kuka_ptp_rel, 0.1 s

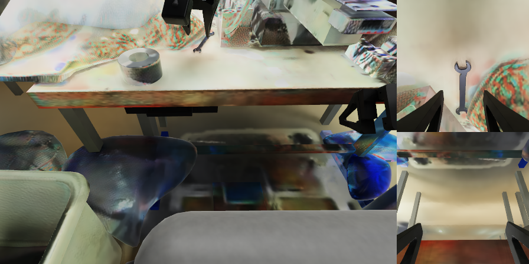R joints 48 77 110 -142 21 -68 -90, 318 -245 -38, 57 1 -82, -2 100 0, 89. L joints -94 28 -59 -64 -14 -80 -76, 524 67 45, 21 -7 -98, 31 95 0, 43. Torso joints 240. Base. Camera 60 64 214, 68 1 -74, 0 -100 -2

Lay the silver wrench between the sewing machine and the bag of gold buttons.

L: PTP_REL {A1 -2.20, A2 2.12, A3 -2.11, A4 -2.17, A5 2.48, A6 0.00, A7 0.13}
L: GRIP(66.1)
